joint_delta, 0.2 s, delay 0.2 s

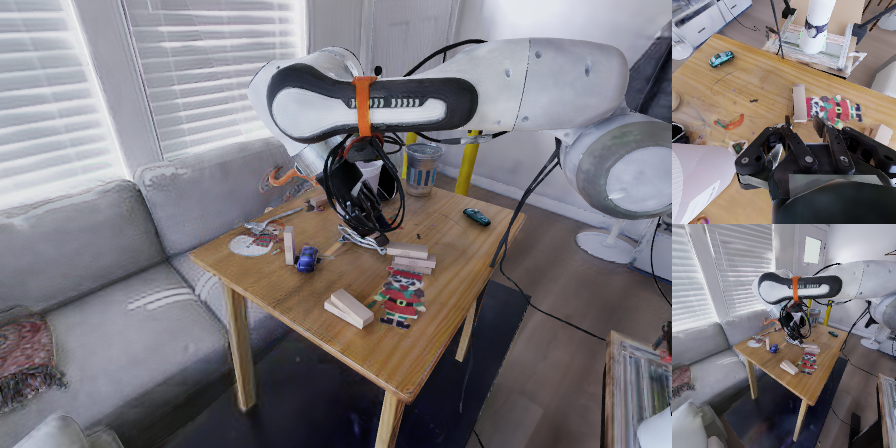R joints 7 46 9 -48 -13 55 -9, 571 76 67, -58 -24 -78, -37 93 -1, 46. Camera 339 587 433, 47 -71 -53, -83 -56 1

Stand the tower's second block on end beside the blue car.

R481430505361514572510500
